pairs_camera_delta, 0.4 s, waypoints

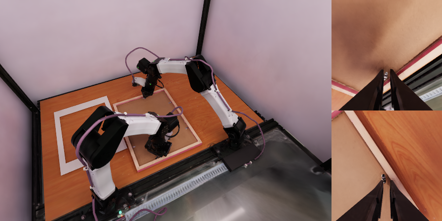R -121 -90 1061, -35 55 76, 18 -76 63, 12. L -31 202 826, 0 64 77, 91 31 -26, 12. Camera 782, 0 -65 -76

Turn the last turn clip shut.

R: position x=+2 y=+10 z=+5 rotation rx=-1.5 ry=-3.2 rz=-5.5 grip=-12 | L: position x=-4 y=+5 z=-1 rotation rx=-0.9 ry=+4.6 rz=+7.0 grip=-12
